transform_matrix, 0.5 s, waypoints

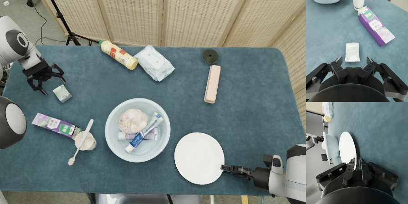R 304 -304 23, 19 78 -60, -14 -58 -80, 16. L 578 486 38, -35 -33 -88, -71 71 2, 85. Camera 234 -8 851, 37 4 -93, 11 -99 0
right matrix: 0.973 -0.136 0.188 0.304 -0.232 -0.580 0.781 -0.304 0.003 -0.803 -0.595 0.023; gripper: 0.016
left matrix: -0.613 -0.707 -0.352 0.578 -0.627 0.707 -0.328 0.486 0.480 0.020 -0.877 0.038; gripper: 0.085

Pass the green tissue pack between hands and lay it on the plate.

right matrix: 0.967 -0.146 0.206 0.299 -0.253 -0.552 0.795 -0.335 -0.002 -0.821 -0.571 0.102
left matrix: -0.607 -0.724 -0.327 0.579 -0.638 0.689 -0.343 0.476 0.474 0.000 -0.880 0.024
